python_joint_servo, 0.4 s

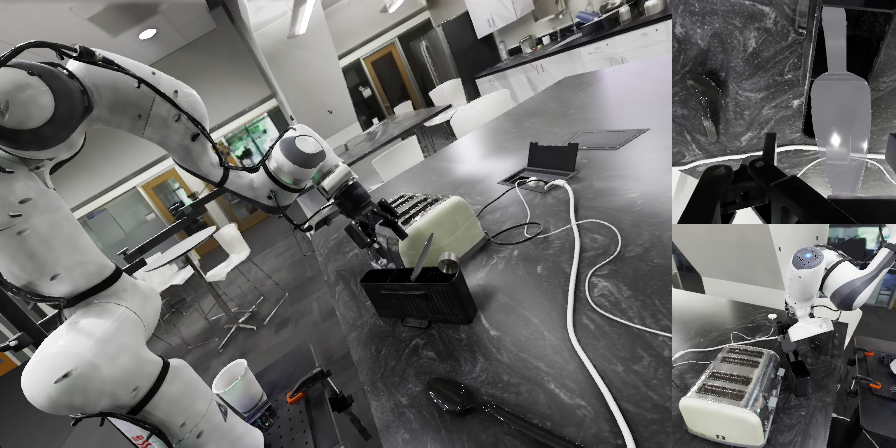R joints -4 6 25 -134 -41 131 102, 494 93 198, 14 -43 -89, 81 57 -14, 80. Camera 326 -534 512, 12 95 -30, 84 -26 -48
arm.servo_j([-0.075, 0.099, 0.436, -2.347, -0.717, 2.284, 1.786])
arm.gripper.move(0.080)

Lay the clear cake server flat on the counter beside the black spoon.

arm.servo_j([-0.060, 0.163, 0.447, -2.254, -0.693, 2.229, 1.735])
